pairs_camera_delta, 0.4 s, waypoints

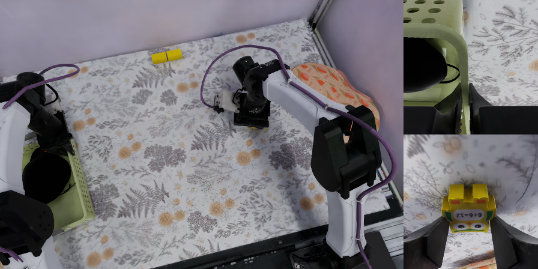R 182 -49 818, 0 33 95, 10 -94 32, 52. L -371 47 728, -1 37 93, 92 -37 16, 6. Camera 772, 0 -34 -94

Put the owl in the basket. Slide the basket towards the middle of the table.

R: position x=-6 y=-21 z=-68 rotation rx=-0.2 ry=-0.2 rz=+0.2 grip=-41 | L: position x=+72 y=-9 z=+3 rotation rx=+0.4 ry=+0.9 rz=-0.4 grip=-6
